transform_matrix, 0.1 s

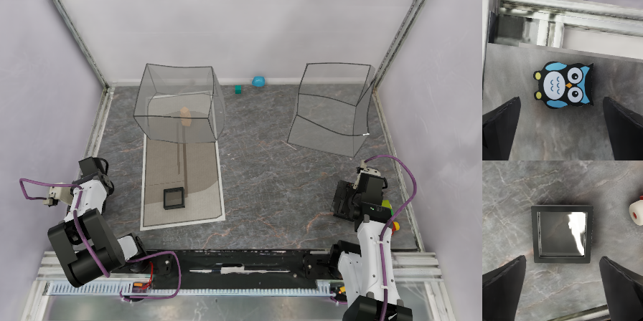R 174 -350 58, 53 -17 -83, -29 -96 1, 77. L 137 482 47, -15 69 -71, 98 17 -5, 84. Camera -167 -24 966, 49 2 -87, 3 -100 -1
right matrix: 0.799 -0.289 0.528 0.174 -0.237 -0.957 -0.167 -0.350 0.553 0.008 -0.833 0.058; gripper: 0.077
left matrix: -0.092 0.984 -0.153 0.137 0.707 0.172 0.686 0.482 0.701 -0.045 -0.711 0.047; gripper: 0.084

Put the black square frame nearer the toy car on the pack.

right matrix: 0.782 -0.286 0.553 0.189 -0.231 -0.958 -0.169 -0.353 0.579 0.004 -0.816 0.045; gripper: 0.084
left matrix: -0.124 0.984 -0.132 0.141 0.699 0.181 0.692 0.491 0.704 -0.006 -0.710 0.040; gripper: 0.085
